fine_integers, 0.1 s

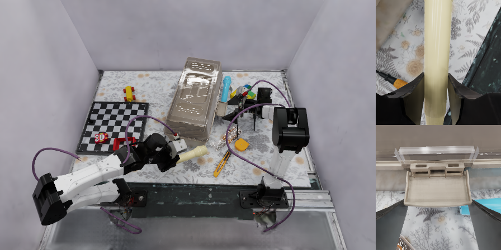R 416 -165 86, 24 95 -20, 97 -25 -1, 89. L 136 85 101, 29 -64 -72, -91 -41 0, 32. Camera -190 -3 947, 52 3 -86, 1 -100 -2
41559,-16545,8559,-15610,-11993,-12566,8867,13636,8487,10061,21699,-14001,8844,3179

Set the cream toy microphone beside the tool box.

41543,-16545,8575,-15606,-11975,-12555,7744,13982,7506,6889,21584,-13779,9099,0
